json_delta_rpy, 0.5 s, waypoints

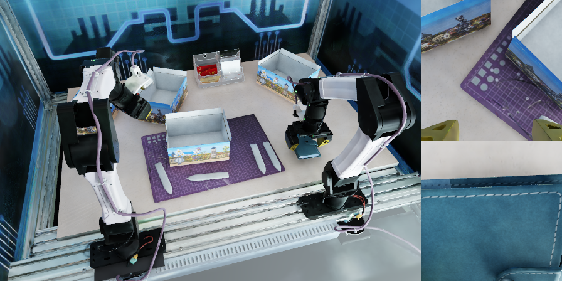R 201 -304 44, -2 -1 -100, -9 -100 1, 83. L 359 214 179, 32 -38 -87, -77 -64 -1, 47. Camera -438 176 856, 67 -16 -73, -24 -97 -1

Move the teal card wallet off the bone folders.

{"right": {"position": {"x": 1.3, "y": -0.8, "z": -27.3}, "rotation": {"roll": 0.6, "pitch": -1.1, "yaw": 3.1}, "grip": 0.77}, "left": {"position": {"x": -0.1, "y": -0.3, "z": 0.1}, "grip": 0.49}}
